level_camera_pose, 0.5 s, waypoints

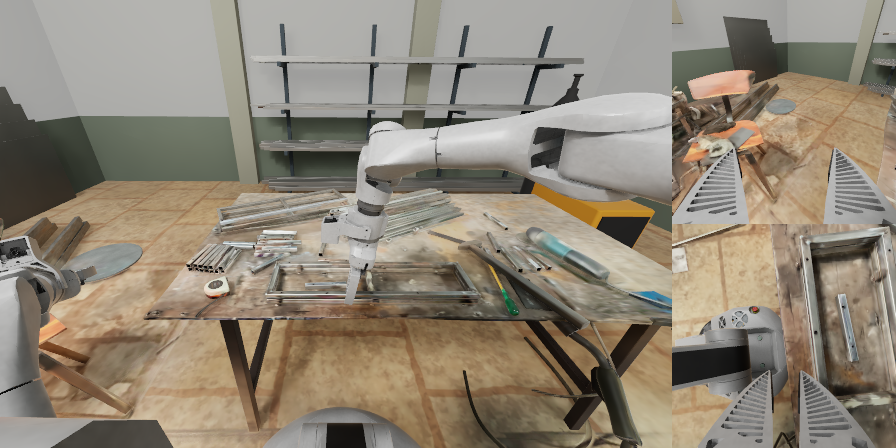R 38 477 529, -14 99 2, 11 0 99, 34. L -630 403 484, -60 44 67, 75 3 66, 119. Base. Camera 565, 0 46 89, 100 -1 0
R509619382486599502511500599034 L342601371440544567575503566119 B500500500

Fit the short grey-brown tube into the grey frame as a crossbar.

L342601371440544567576503565119 B525504500
